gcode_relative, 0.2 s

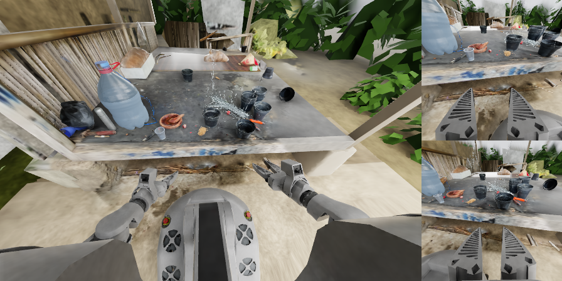R 324 -272 171, 81 15 -57, 18 -98 0, 60. L 339 215 101, 78 -11 -62, -13 -99 0, 102. Base. Head -5 50. Camera 46 19 699, 65 -7 -76, -7 -100 3

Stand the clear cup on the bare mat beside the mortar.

T2 G91 G1 X0.0 Y0.0 Z0.0 A0.0 B0.0 C0.0 S101.3
M100 (base) 9.7 3.6 0.0
